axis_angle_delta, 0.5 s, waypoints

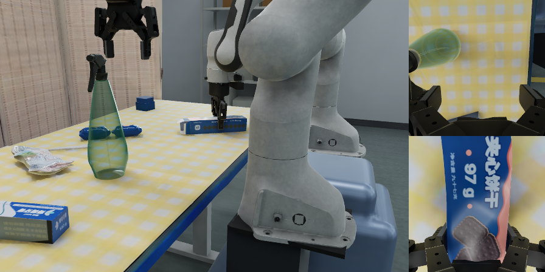R 348 -277 29, 0 0 -100, -62 78 0, 55. L 336 255 305, 0 0 -100, -100 -2 0, 85. Camera -147 881 355, 41 -87 -28, -90 -43 0

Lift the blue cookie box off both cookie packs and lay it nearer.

right position: 0.1 0.0 6.8; rotation: -0.67 0.64 -0.38 0.2; gripper: 8.5
